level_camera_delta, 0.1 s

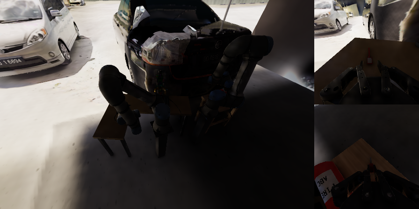R 836 880 979, 48 85 -19, -37 0 -93, 13. L -352 899 819, -20 46 86, 98 2 21, 49. Camera 1448, 0 71 70, 100 0 0

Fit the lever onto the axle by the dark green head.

R500500500500500500487 L499500501500500500499
